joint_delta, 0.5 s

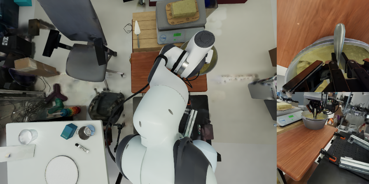R joints 70 41 -73 -129 46 139 27, 545 -58 137, 8 -15 -98, 87 50 0, 13. Camera 298 204 844, 8 8 -99, 0 -100 -8

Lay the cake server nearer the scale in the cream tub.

R476516529505517524494487
